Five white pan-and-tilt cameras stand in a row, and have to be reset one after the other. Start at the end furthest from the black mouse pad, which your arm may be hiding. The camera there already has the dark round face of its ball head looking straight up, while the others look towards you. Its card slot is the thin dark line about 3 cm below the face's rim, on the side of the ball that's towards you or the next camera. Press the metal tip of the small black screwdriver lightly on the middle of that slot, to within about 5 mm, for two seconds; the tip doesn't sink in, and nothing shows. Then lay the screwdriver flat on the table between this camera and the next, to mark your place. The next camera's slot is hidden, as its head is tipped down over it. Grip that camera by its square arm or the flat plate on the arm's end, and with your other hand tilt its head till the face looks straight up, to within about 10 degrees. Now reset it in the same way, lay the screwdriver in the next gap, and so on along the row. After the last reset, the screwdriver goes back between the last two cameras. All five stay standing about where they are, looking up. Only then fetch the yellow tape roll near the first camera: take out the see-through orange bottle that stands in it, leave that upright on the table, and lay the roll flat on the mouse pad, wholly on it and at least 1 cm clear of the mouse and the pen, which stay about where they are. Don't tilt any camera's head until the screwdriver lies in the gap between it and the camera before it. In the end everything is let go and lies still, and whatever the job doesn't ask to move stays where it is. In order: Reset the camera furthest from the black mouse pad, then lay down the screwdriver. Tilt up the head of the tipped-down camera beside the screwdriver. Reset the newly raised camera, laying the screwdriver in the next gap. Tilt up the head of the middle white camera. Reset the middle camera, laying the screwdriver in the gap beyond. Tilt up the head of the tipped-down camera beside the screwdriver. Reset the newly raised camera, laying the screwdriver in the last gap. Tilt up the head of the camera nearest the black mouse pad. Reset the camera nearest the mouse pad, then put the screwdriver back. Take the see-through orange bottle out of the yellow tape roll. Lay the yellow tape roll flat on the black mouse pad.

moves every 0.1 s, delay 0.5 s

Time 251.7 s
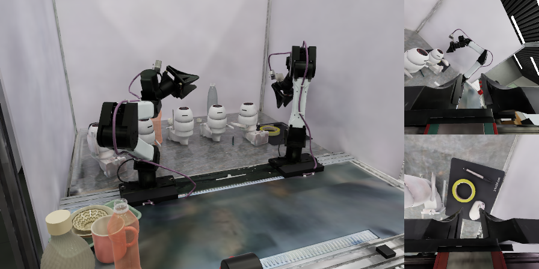C522 R601609627470586542583502555043 L491558540569468565521423440049

done
